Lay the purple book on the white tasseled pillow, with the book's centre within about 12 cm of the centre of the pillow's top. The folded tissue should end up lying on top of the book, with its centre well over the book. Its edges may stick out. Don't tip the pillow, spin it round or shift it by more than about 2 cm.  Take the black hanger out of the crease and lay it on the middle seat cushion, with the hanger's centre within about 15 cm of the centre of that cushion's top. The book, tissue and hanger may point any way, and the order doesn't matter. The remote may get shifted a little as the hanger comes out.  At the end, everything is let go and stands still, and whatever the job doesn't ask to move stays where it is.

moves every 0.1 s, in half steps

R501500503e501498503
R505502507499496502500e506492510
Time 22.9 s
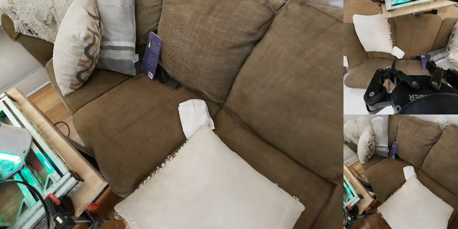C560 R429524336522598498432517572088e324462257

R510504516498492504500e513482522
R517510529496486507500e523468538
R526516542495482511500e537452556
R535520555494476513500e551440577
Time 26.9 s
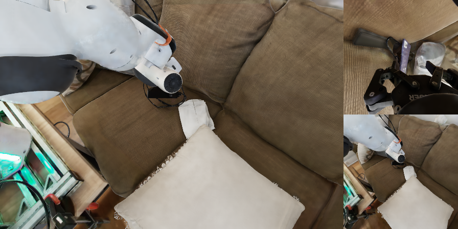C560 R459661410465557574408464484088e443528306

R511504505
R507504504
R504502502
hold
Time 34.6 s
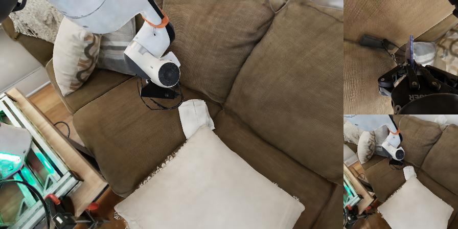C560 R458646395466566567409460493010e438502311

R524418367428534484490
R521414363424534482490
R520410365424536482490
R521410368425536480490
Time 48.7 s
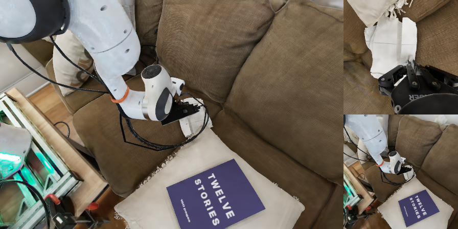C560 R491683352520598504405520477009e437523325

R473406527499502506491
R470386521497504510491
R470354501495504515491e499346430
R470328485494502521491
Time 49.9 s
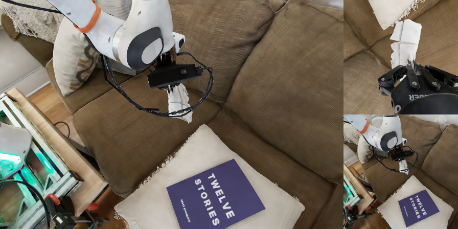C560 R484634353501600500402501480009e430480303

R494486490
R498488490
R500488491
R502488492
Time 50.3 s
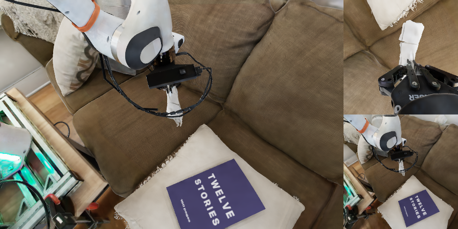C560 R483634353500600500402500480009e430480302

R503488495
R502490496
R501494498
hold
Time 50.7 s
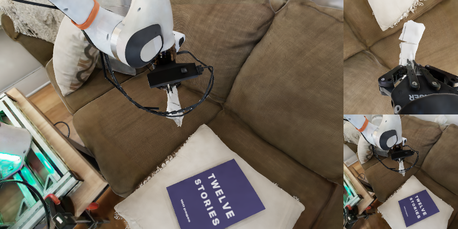C560 R484632352499600499402499479009e429479301

hold
hold
hold
hold
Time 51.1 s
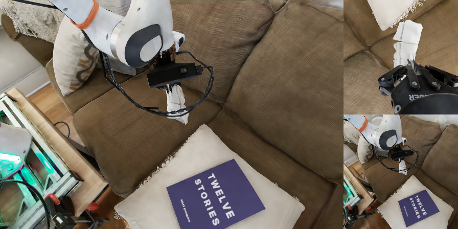C560 R483632352499600499402499479009e429479301

hold
hold
hold
hold
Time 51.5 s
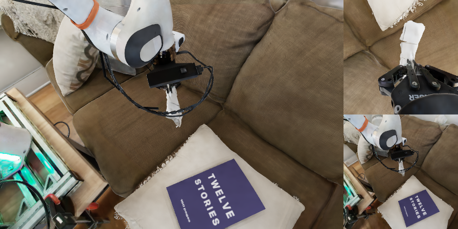C560 R483632352499600499402499479009e429479301

hold
hold
hold
hold
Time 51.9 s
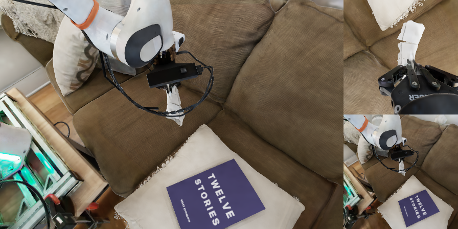C560 R483632352499600499402499479009e429479301

hold
hold
hold
hold
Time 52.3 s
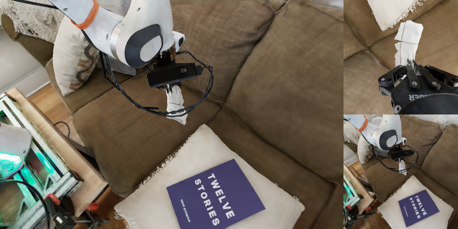C560 R483632352499600499402499479009e429479301

hold
R508492493499498497491
R513484487
R532458462497496492491
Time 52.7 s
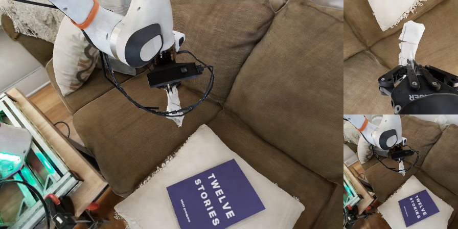C560 R484631352500600499402500479009e429478301

R548436439496492487491
R563410413495490484491
R571392394492488480492
R571382384491486478491
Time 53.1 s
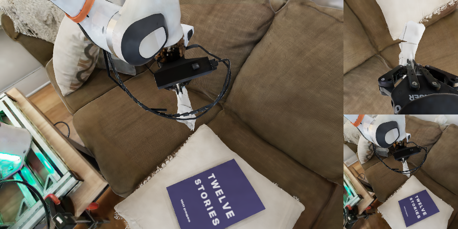C560 R496620340508600498403507475009e424472296

R570378383491484478491
R568386382491484478491
R571396381490484479491
R574414374492484480491
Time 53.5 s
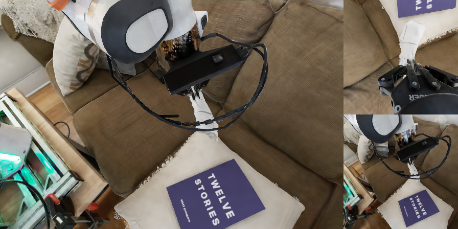C560 R508603321519598495406517469009e416464289

R579432372494486481491
R585454366495486484491
R592470365496488485491
R599488364496488485491e526530453
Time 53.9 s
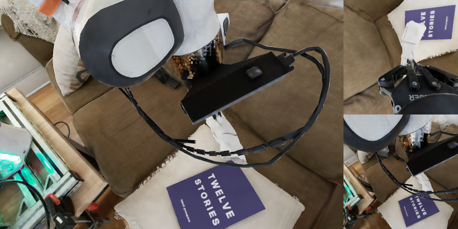C560 R520594299527596492410522464009e413462282

R606502363498490486491e539544448
R605516374499490488491
R604522382501490489491
R580538399510492489491
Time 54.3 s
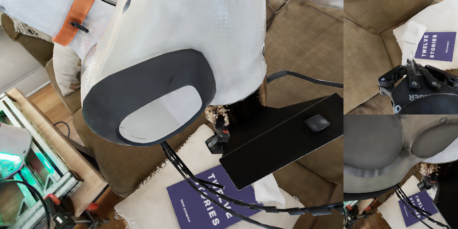C560 R531593278532594491412526460009e416466274

R556550414517492488491
R514570436529494487491
R482584451536494487491
R454588462538496483491
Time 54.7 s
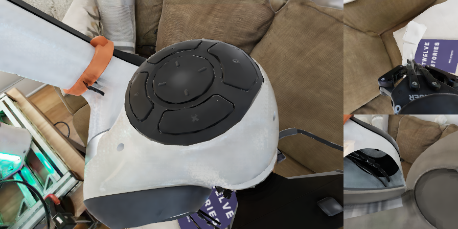C560 R531602266536593503414534461009e417473261

R435586470535496479491
R423578475530496475491
R417572479525498472491
R421564483521498470491
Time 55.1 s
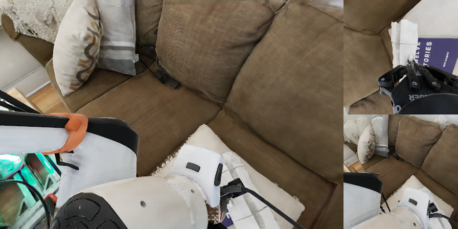C560 R519614258545588515419548467009e412481244

R426560488519496471491
R436556493516496472491
R446554496513496473491
R460552500511498479491
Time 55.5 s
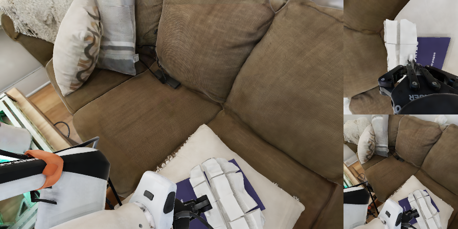C560 R508622255554582520424557469009e407489233

R468552502508498484491
R480544504505496489491
R490536506504496491491
R499520506502498492491
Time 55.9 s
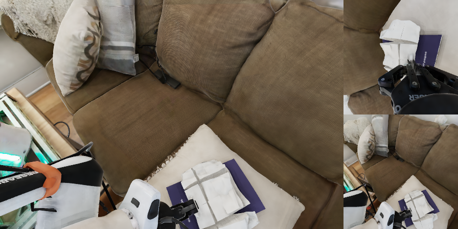C560 R502630254557579523426561471009e404497227

R507512504502498492491
R511506505501498494491e496522489
R511504505501498494491
R511502505501498494492
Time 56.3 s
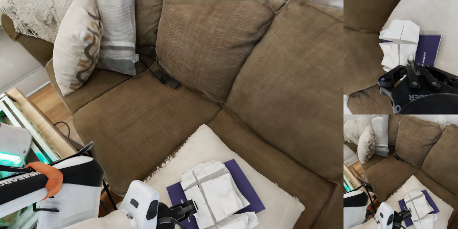C560 R502630254557579523427562470009e404498227

R510502507503498495491
R509502504
R508502502
R506502501
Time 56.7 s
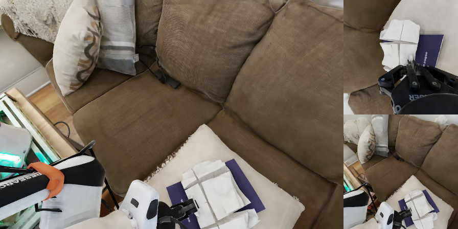C560 R503631254559577524428563471009e403500226

R504500500
hold
hold
hold
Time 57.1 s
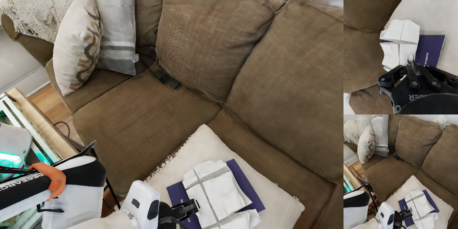C560 R503631254559577524429564471009e403501225

hold
hold
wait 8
R496500498499502502519
R496498498499502502519
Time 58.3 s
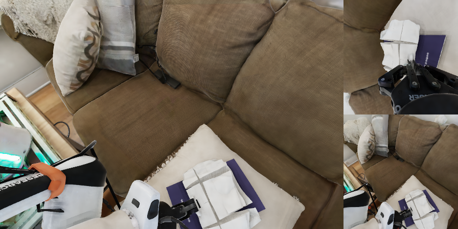C560 R503631254559577524429564470013e403501225

R496498500499502502519
R496496500499502502511
R496484500
R493470501
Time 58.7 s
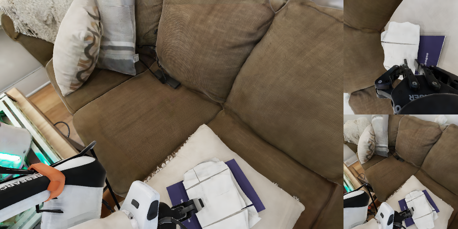C560 R503630254559577524429564470028e403499225

R488438501
R483408503
R472390520503500504500
R460388536504498509500
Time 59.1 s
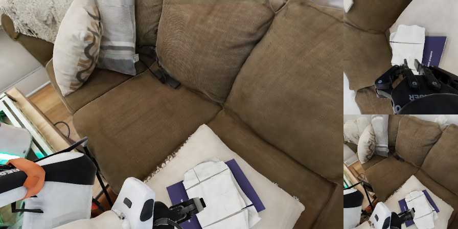C560 R504618254561576524430565471028e399491227

R448418572506496514500
R444448604508494520500
R443490641511494523500
R446518666512494526500
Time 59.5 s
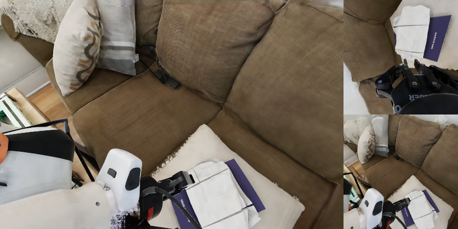C560 R497611269554579530426561471028e397481232

R451536679512494526500
R456542682512496526500
R461542677510496525500
R462542671511498523500
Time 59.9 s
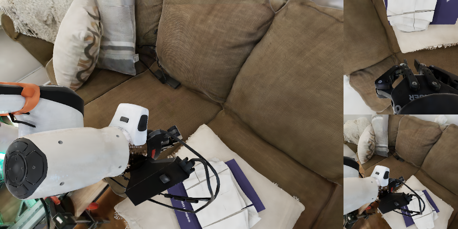C560 R490617299541583538420553472028e410480243

R463542667509498522500
R464544666512498521500
R464548670512498521500e578536577
R467552674513498522500
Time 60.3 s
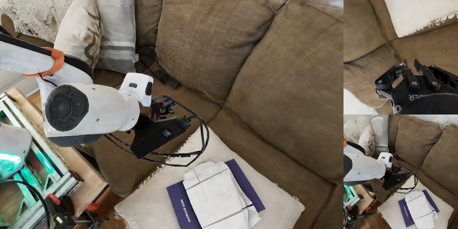C560 R483623325529585543415544471028e422481257

R472554678516498521500
R474556682516496521500
R475560684518496522500
R476562687517496524500
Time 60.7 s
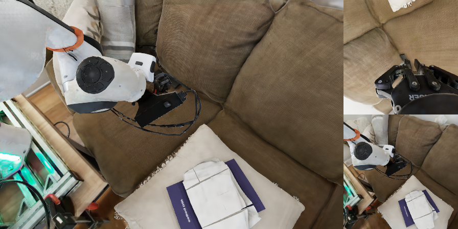C560 R477629351519585549412537470028e432488269

R475566689517498524500
R477568690516498526500
R478576683516498526500
R480582678515498523500
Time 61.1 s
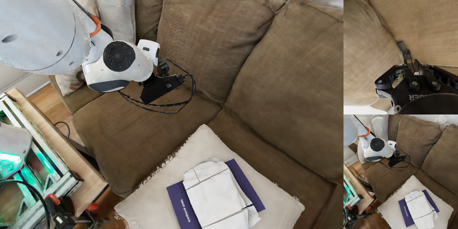C560 R471636378507583555409528469028e439500282

R483590659514500521500
R486594645513500520500
R488600632513500520500
R489604624512502517500
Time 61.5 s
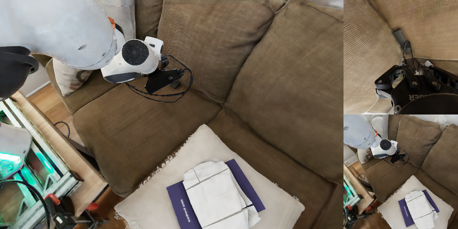C560 R467646396500581559408523468028e443512293

R495600609511502514500
R495596596509504513500
R498576575508504511500
R501558556507504508500
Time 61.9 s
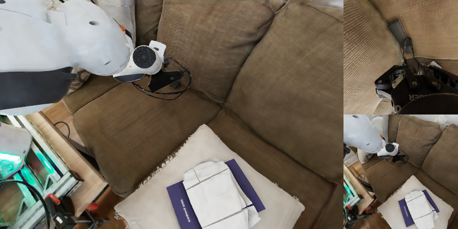C560 R465658410495579562407519468028e444527301

R504538538504502506500
R505524525
R504516518
R502512514
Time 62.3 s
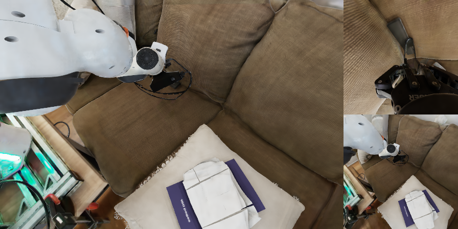C560 R466661412495578562407518469028e443531303

R497512514
R496512513
R496510513
R497508510
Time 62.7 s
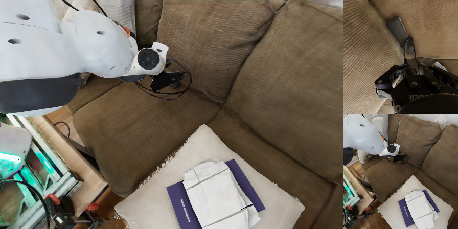C560 R466662413494578562406517469028e443532303

R500504504
hold
hold
hold
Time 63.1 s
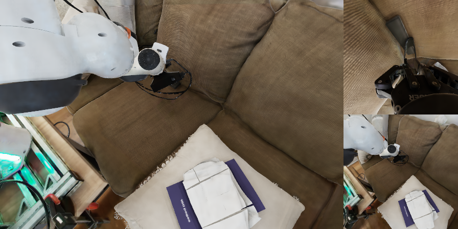C560 R466663414494578563406517469028e443533304

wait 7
R499510502
R501520507
R504544518501500503500
R509566527
